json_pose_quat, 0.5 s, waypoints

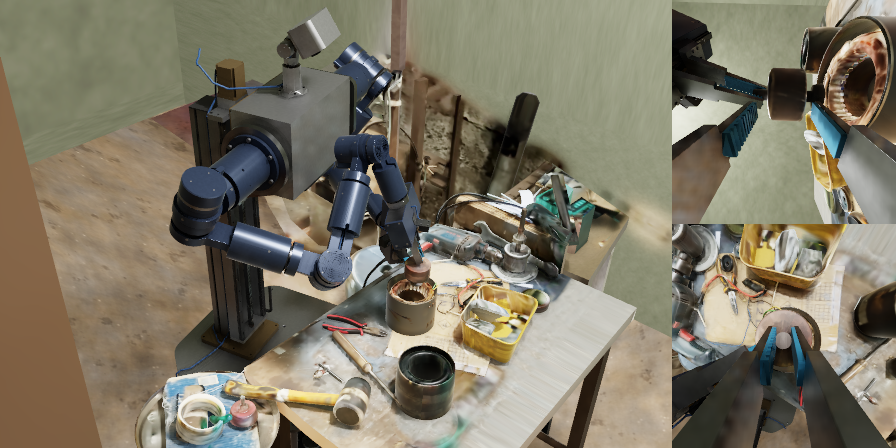R 446 -64 201, 32 13 -94, 27 -96 -4, 14. L 416 -27 163, 72 -70 0, -1 -1 -100, 52. Base. Head 5 58. Camera 950 -1453 1295, -38 73 -56, 89 46 0
{"right": {"position": [0.446, -0.064, 0.201], "rotation": [0.046, -0.975, -0.130, -0.172], "gripper": 0.014}, "left": {"position": [0.416, -0.027, 0.163], "rotation": [0.271, -0.281, 0.648, -0.654], "gripper": 0.052}, "base": [0.000, 0.000, 0.000], "head": [0.085, 1.011]}

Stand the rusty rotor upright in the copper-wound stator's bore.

{"right": {"position": [0.442, -0.064, 0.202], "rotation": [0.042, -0.973, -0.134, -0.183], "gripper": 0.000}, "left": {"position": [0.404, -0.024, 0.144], "rotation": [0.248, -0.280, 0.689, -0.620], "gripper": 0.024}, "head": [0.083, 1.009]}
